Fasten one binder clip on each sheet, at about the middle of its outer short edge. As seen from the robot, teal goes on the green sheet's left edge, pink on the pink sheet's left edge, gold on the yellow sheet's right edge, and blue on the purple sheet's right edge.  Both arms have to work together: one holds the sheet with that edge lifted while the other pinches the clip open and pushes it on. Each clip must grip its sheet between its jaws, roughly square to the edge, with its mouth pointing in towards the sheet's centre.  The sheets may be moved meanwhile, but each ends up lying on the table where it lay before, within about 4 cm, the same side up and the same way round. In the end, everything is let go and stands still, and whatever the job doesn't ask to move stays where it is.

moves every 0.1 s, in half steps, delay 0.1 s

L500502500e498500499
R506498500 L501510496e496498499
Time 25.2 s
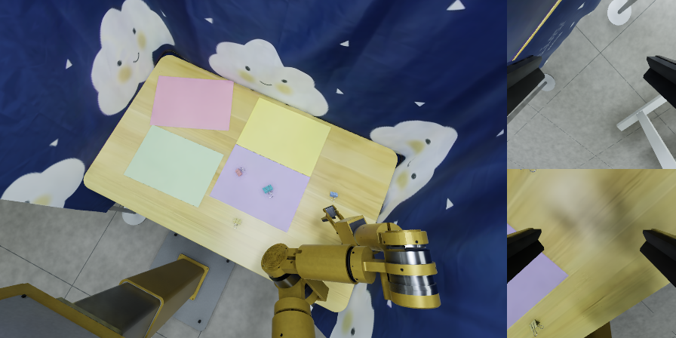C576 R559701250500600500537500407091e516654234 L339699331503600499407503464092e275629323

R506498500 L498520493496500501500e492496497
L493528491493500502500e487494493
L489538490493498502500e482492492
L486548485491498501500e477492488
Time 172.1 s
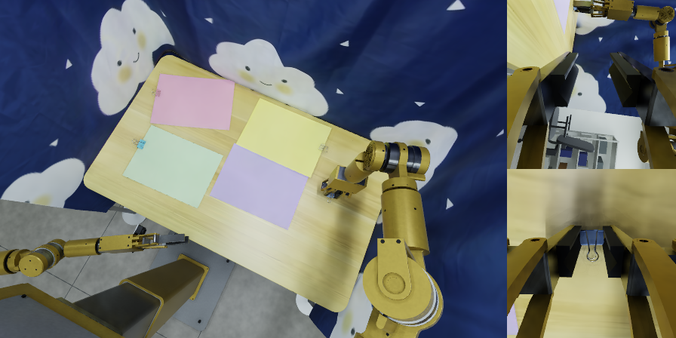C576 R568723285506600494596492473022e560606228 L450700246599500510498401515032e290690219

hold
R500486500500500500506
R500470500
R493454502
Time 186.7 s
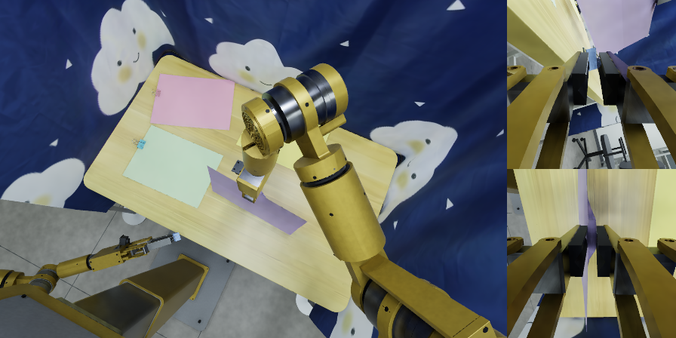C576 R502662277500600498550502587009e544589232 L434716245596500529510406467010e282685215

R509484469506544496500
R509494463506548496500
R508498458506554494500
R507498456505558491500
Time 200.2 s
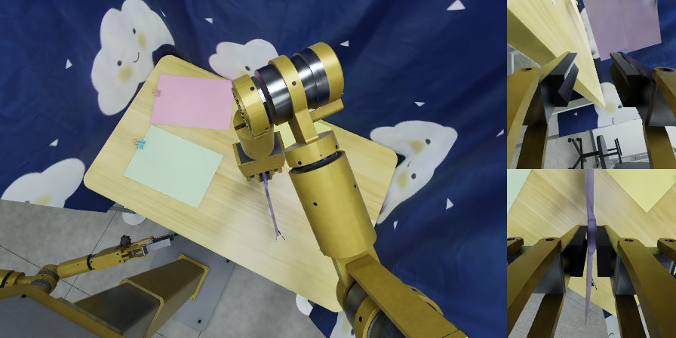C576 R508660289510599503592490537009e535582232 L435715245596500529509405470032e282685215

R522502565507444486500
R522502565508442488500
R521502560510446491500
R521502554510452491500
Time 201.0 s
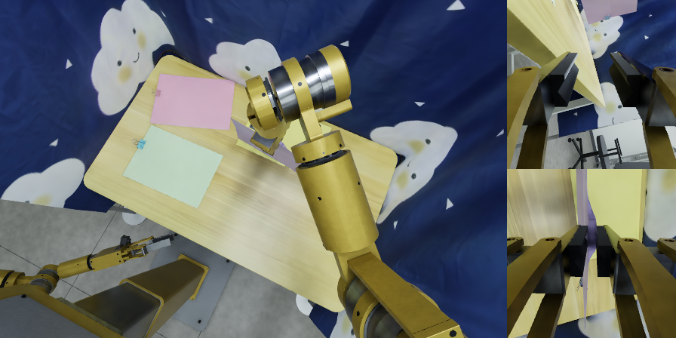C576 R516663311513596524546473584009e537584232 L435715245596500529509405470032e282685215

R499546491496488501500
R489544471490494505500
R478534448484498509500
R469528430478500509500
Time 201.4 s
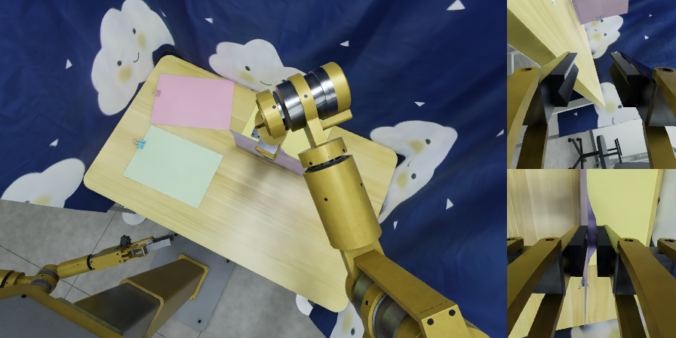C576 R514671308509598520540478589009e541589233 L435715245596500529509405470032e282685215

R466530422477500511500
R462536421477500511500
R468546423478500509500
R467556425480500508500
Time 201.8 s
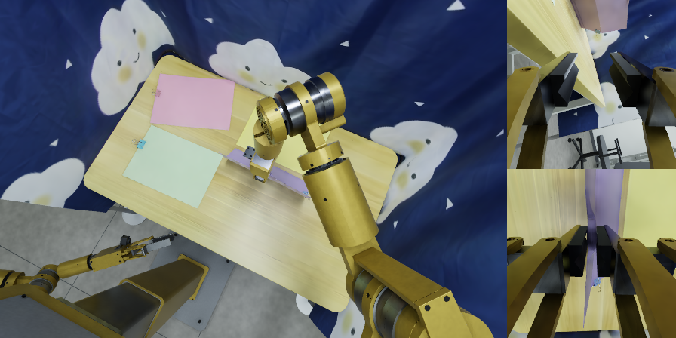C576 R507678291502600504541496591009e543593233 L435715245596500529509405470032e282685215

R471568433483500507500
R476576441485500505500
R478578448487500506500e518560502
R481578451487498506500e515560501
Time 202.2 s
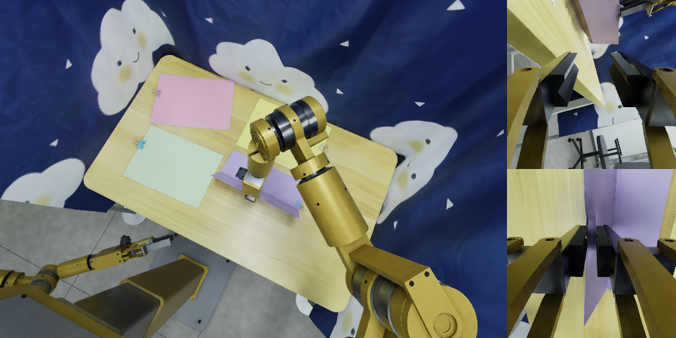C576 R501693277496600491541510591009e546603234 L435715245596500529509405470032e282685215

R477574445487500506500
R475568438488500504500
R478570441488498504500
R480572448490500505500
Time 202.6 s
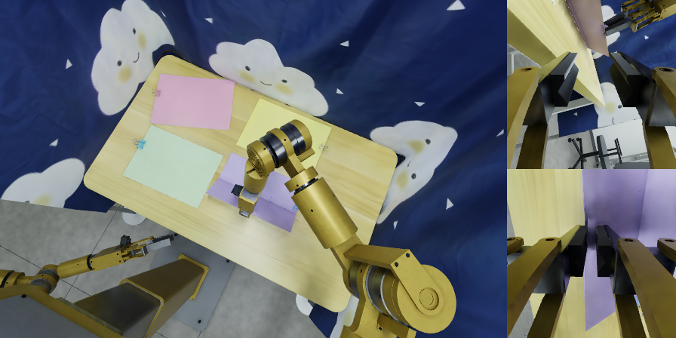C576 R495708266493598483540518590009e548613234 L435715245596500529509405470032e282685215

R488568468
R496564486
R503546503503500499500
R509530516505500498500
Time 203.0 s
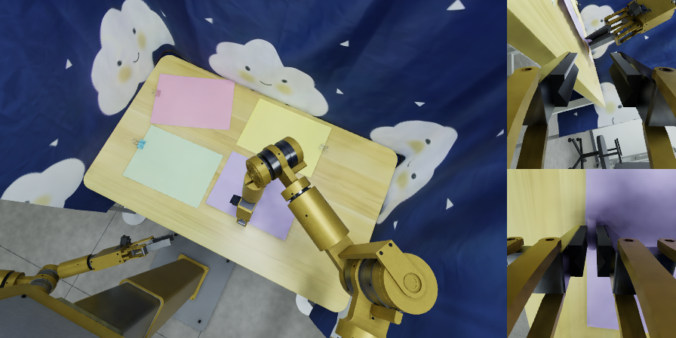C576 R494720263491598482540520589009e549620233 L435715245596500529509405470032e282685215

R509516518
R505510510
R502504505
hold
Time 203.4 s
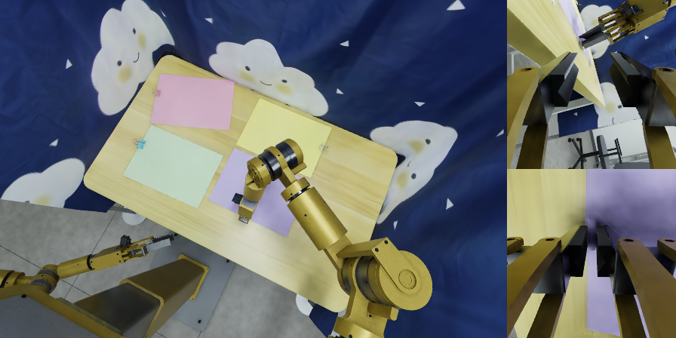C576 R495722265492598483540518590009e549621233 L435715245596500529509405470032e282685215

hold
hold
R500498500501500498516
R500498500501500498516
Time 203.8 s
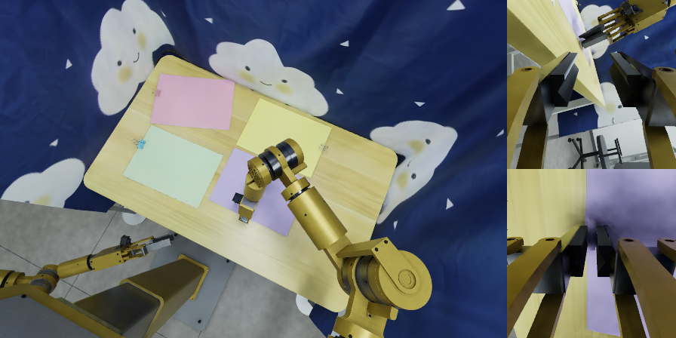C576 R495722265492598483540518590010e549621233 L435715245596500529509405470032e282685215

R500494500500498500512
R500492500
R501484504
R501478504
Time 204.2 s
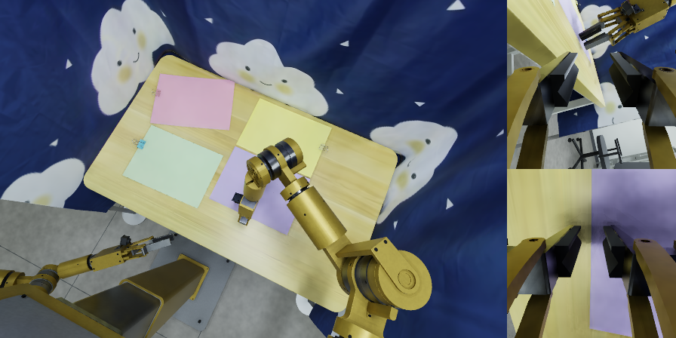C576 R496721265493598483539518590023e549620233 L435715245596500529509405470032e282685215

R501470503
R501464503
R501452503
R501442503
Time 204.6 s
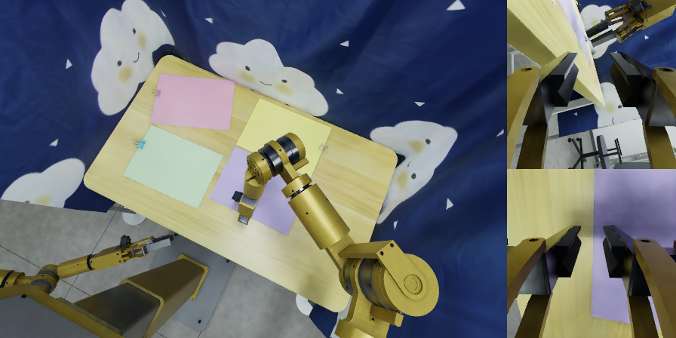C576 R496715266493598483539518590023e549617234 L435715245596500529509405470032e282685215

R501438504
R501436504
R501448503
R499458504
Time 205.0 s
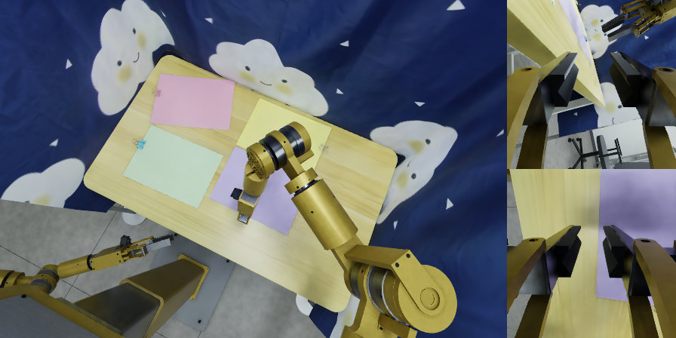C576 R496702266493598483539518590023e549611234 L435715245596500529509405470032e282685215

R499478502
R501492503
hold
hold
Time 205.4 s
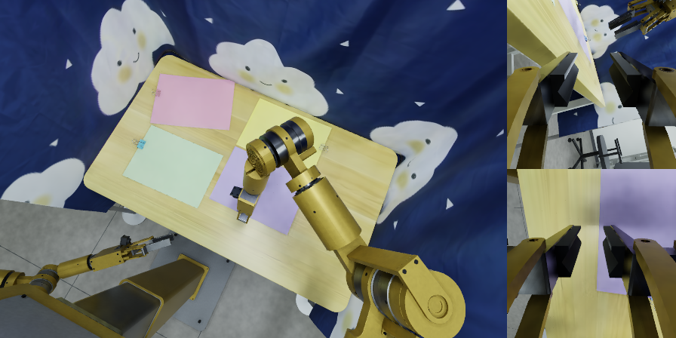C576 R496699266493598483539518590023e549608233 L435715245596500529509405470032e282685215

hold
hold
hold
hold
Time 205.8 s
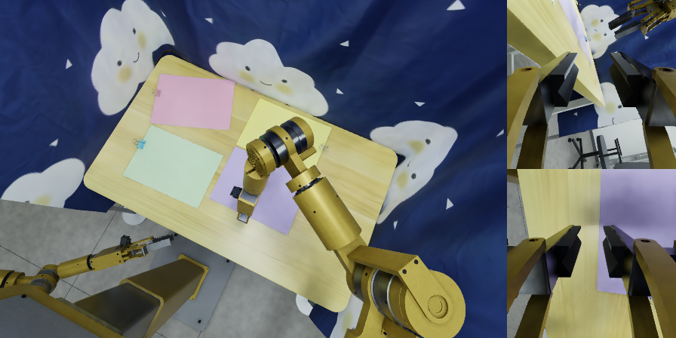C576 R496699266493598483539518590023e549608233 L435715245596500529509405470032e282685215

hold
hold
hold
hold
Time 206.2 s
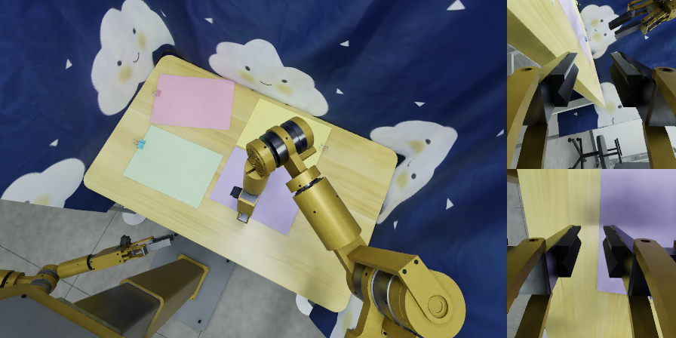C576 R496699266493598483540518590023e549608233 L435715245596500529509405470032e282685215

hold
hold
hold
hold
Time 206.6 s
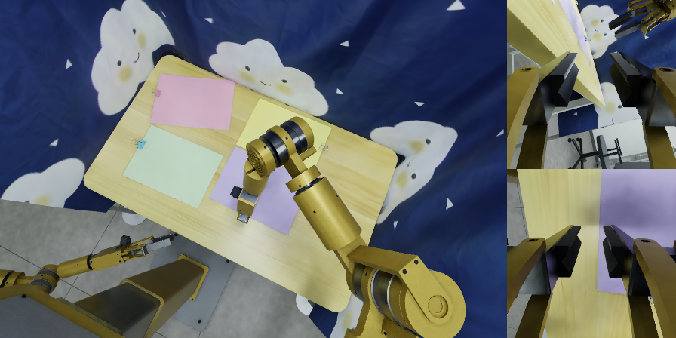C576 R496699266493598483540518590023e549608233 L435715245596500529509405470032e282685215

done
